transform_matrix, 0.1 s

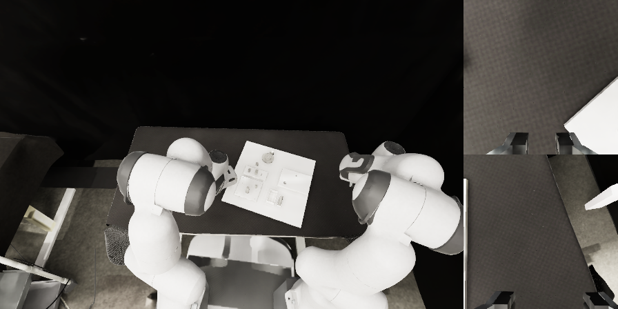R 419 -468 158, 0 0 -100, -28 -96 0, 53. L 384 160 80, -3 9 -100, 51 -86 -9, 21. Camera -145 49 1152, 57 4 -82, 7 -100 1
right matrix: 0.960 -0.280 -0.002 0.419 -0.280 -0.960 0.003 -0.468 -0.003 -0.002 -1.000 0.158; gripper: 0.053
left matrix: 0.861 0.508 -0.028 0.384 0.508 -0.856 0.092 0.160 0.023 -0.093 -0.995 0.080; gripper: 0.021

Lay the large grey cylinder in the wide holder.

right matrix: 0.960 -0.280 -0.002 0.419 -0.280 -0.960 0.002 -0.468 -0.003 -0.001 -1.000 0.158
left matrix: 0.813 0.582 -0.010 0.380 0.581 -0.811 0.066 0.199 0.030 -0.059 -0.998 0.086
